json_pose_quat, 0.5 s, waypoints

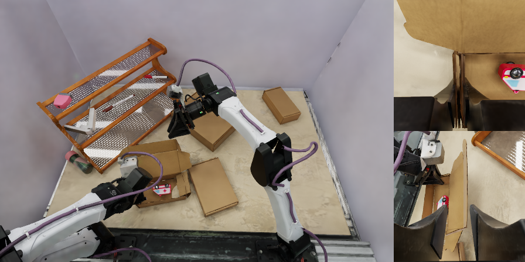R 349 100 206, -34 90 -29, 91 22 -36, 34. L 181 226 32, 56 12 -82, 23 -97 1, 7. Camera -89 -3 856, 56 1 -83, 3 -100 0
{"right": {"position": [0.349, 0.100, 0.206], "rotation": [0.545, -0.576, -0.560, -0.238], "gripper": 0.034}, "left": {"position": [0.181, 0.226, 0.032], "rotation": [0.028, -0.947, -0.114, -0.299], "gripper": 0.007}}

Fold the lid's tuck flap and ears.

{"right": {"position": [0.349, 0.112, 0.178], "rotation": [0.544, -0.590, -0.554, -0.222], "gripper": 0.035}, "left": {"gripper": 0.000}}
